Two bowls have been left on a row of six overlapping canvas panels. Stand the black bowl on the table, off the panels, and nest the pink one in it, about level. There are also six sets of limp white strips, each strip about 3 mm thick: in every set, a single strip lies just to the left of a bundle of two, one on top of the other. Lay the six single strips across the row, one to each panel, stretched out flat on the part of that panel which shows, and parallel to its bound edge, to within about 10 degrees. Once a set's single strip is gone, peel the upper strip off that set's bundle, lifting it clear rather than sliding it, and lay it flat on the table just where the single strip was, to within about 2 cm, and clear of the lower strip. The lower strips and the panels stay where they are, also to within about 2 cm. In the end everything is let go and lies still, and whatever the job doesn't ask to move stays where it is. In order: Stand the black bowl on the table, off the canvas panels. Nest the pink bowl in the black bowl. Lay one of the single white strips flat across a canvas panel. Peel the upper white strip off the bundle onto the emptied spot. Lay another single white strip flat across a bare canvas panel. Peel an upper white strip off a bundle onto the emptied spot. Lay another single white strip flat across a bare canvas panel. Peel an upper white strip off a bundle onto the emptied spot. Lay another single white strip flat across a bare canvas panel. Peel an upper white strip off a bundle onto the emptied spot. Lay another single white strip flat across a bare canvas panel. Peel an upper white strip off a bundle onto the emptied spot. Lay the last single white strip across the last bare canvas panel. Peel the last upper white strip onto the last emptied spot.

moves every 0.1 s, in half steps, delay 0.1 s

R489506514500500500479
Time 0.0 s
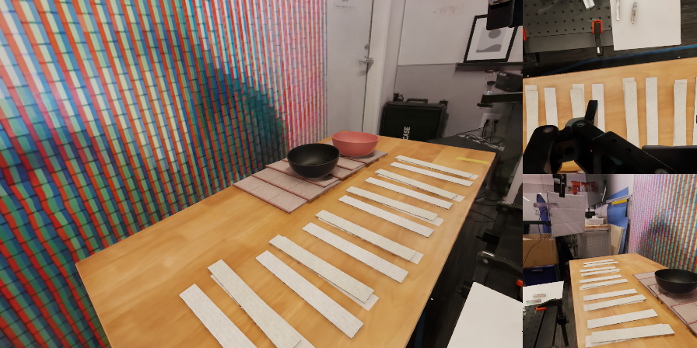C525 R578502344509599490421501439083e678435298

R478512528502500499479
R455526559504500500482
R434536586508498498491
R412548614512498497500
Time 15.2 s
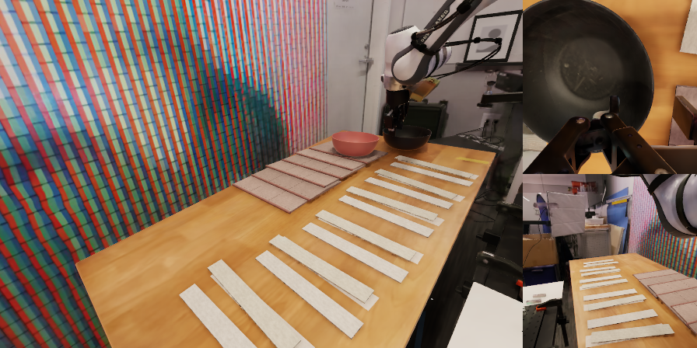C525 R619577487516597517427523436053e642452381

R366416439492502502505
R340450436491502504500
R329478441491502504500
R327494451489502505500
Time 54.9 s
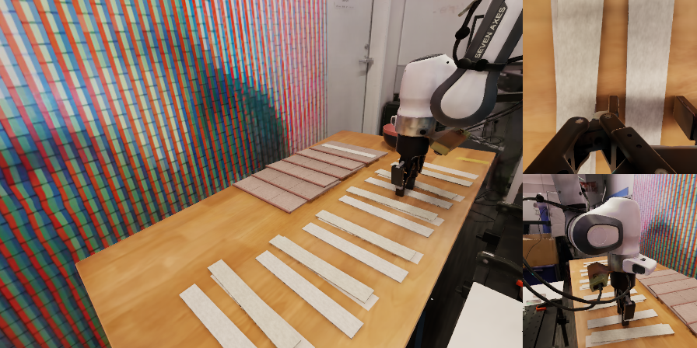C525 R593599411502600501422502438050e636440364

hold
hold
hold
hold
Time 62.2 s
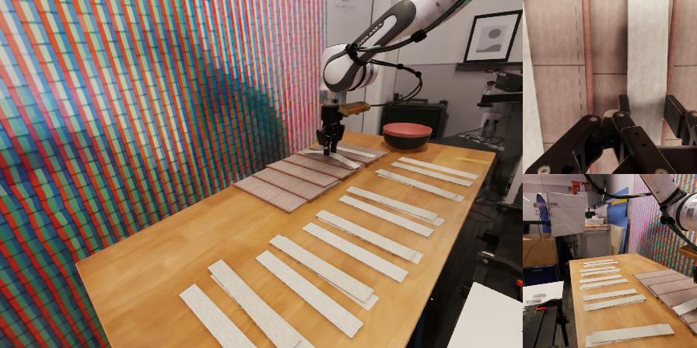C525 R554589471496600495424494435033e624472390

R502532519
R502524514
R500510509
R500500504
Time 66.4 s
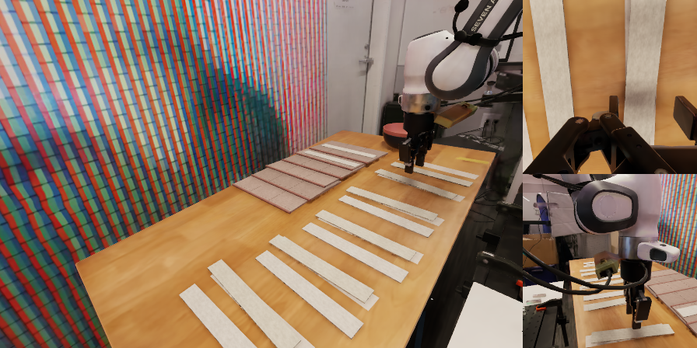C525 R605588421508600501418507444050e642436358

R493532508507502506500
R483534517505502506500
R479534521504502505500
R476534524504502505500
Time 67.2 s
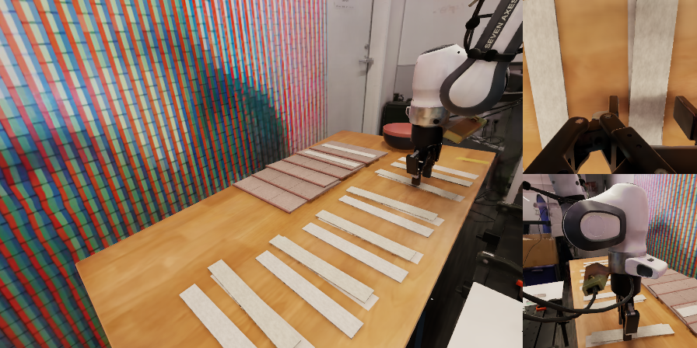C525 R608595418508600502418507444050e641438362

R473520532504502505500
R473518532506502504500
R473516532506502504500
R473512532506502504500
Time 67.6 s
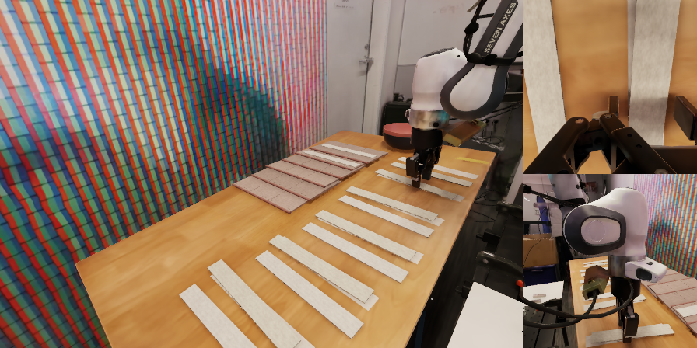C525 R608597418508600502418508444050e640438363

R473510532504500505500
R473508532504500505500
R473508532504500505500
R478510528
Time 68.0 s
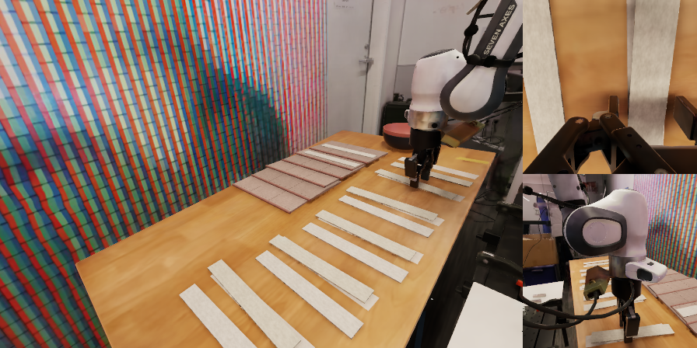C525 R607597419507600503417508444050e640439364

R486508518
R493506508
hold
hold
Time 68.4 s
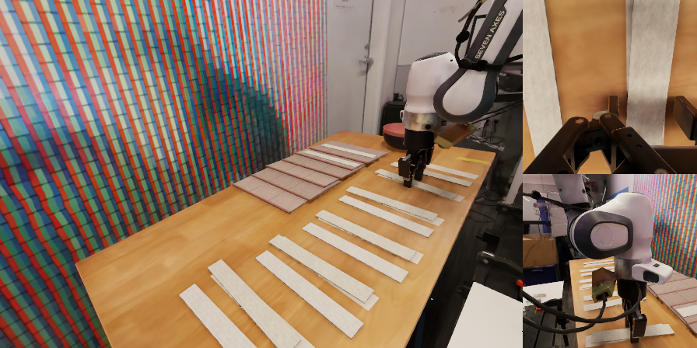C525 R604598422506600504417507444050e639441366

R500500500
hold
hold
hold
hold
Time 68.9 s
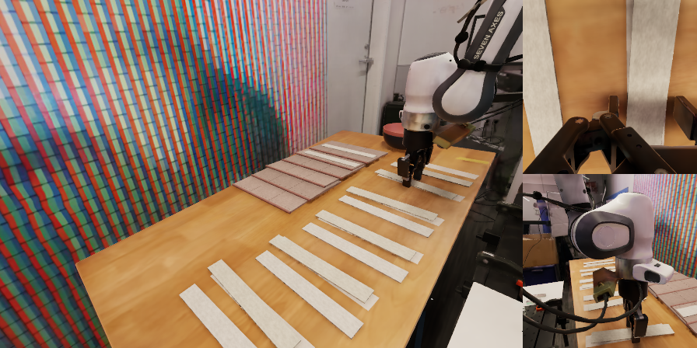C525 R604598423506600504417507444050e638441366

hold
R501500497500500500460
R501498497500500500460
R503500496500500500460
R507502497499500498463
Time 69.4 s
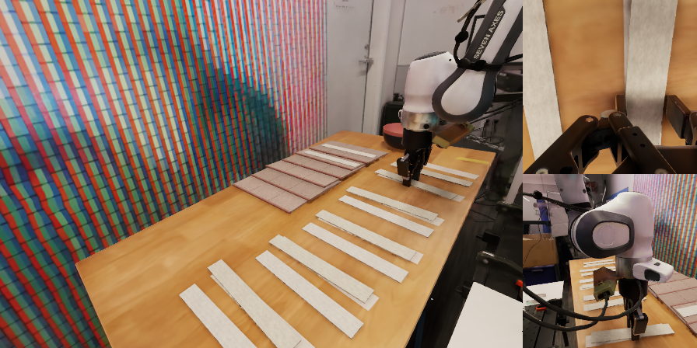C525 R603598423506600504418507444035e638441366

R509498496497500499468
R509498496497500499468
R509498496497500499468
R509498496
R509498496
R509498496
R509478496
R509460496
R509424496
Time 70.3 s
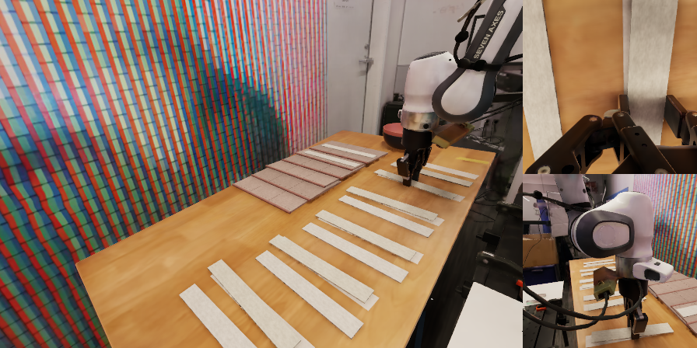C525 R603598423506600504417507445033e639440364

R506388495
R504358494
R504342489
R490348469502492499490
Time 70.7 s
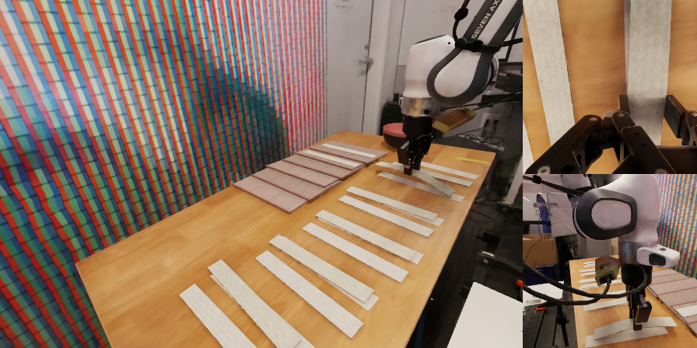C525 R603587424506600503416507446033e642436358

R477360451502490499490
R459416426500490500490
R443466412500488500490
R454524420497488499490
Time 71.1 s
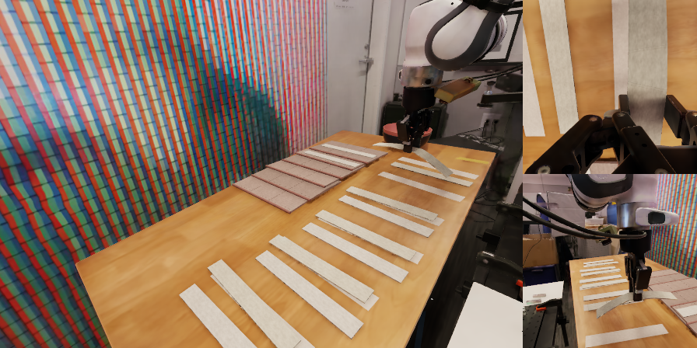C525 R597570419506600505418508443033e645431344

R468564437497492499490
R485578467500494500490
R494586487501494502490
R494578496
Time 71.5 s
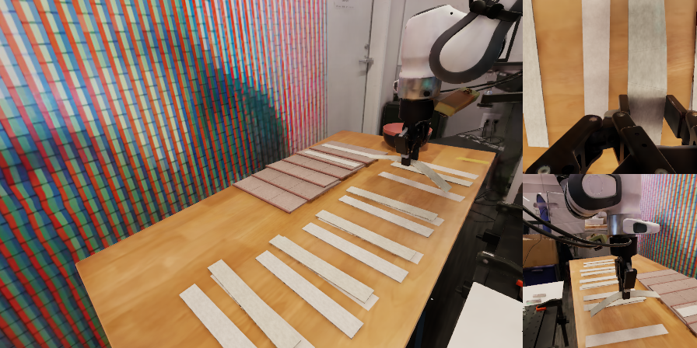C525 R593579411507600504421508439033e643432346

R496570500
R497556504
R494546505
R492536506
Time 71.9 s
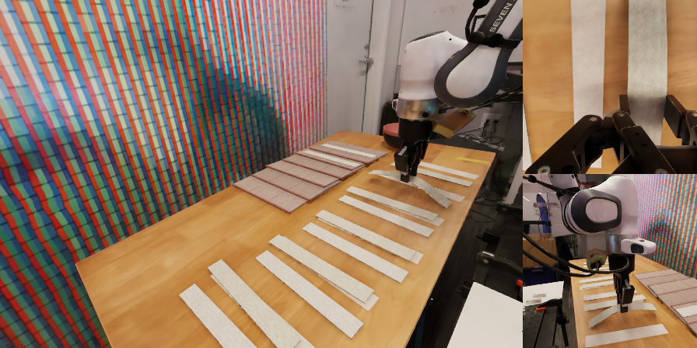C525 R594589411506600504421507439033e640435355

R488530508
R487524506
R487520506
R487516506
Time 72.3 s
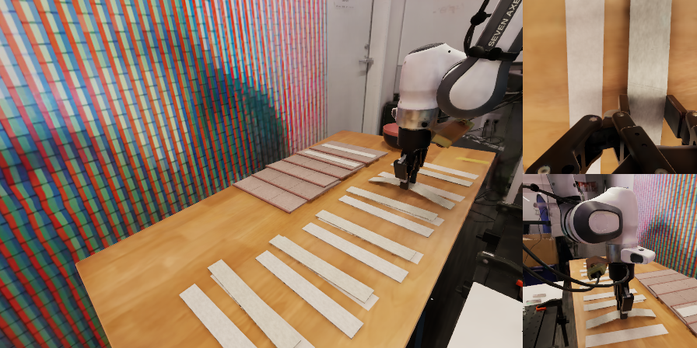C525 R594594411506600504421507439033e638437359

R490514507
R490512507
R490510507
R490508507
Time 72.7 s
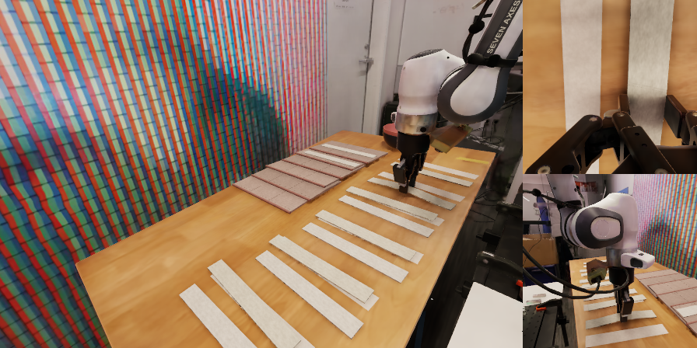C525 R594597411506600504421507439033e637439362

R490506507
R490502507
R490498507
R490496507
